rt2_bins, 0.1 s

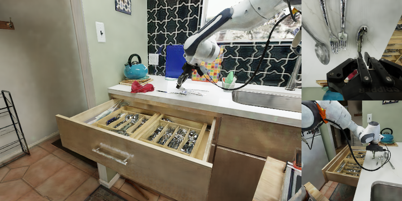R 668 -251 58, 42 10 -90, -24 97 0, 14. Camera 137 522 298, 67 -66 -34, -70 -71 0

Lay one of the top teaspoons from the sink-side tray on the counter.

0 120 135 127 130 131 117 211
